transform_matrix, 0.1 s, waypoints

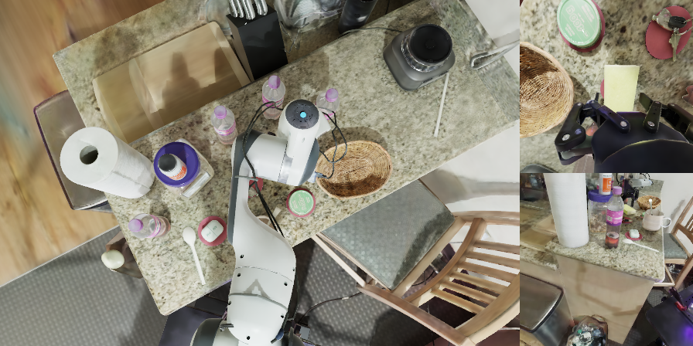R 740 64 26, -1 0 -100, 1 100 0, 86. Camera 487 80 1079, 16 5 -99, 28 -96 0
matrix: -1.000 0.008 -0.008 0.740 0.008 1.000 -0.004 0.064 0.008 -0.005 -1.000 0.026; gripper: 0.086

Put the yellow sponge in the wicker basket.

matrix: -1.000 0.008 -0.008 0.735 0.008 1.000 0.001 0.065 0.008 0.001 -1.000 0.013
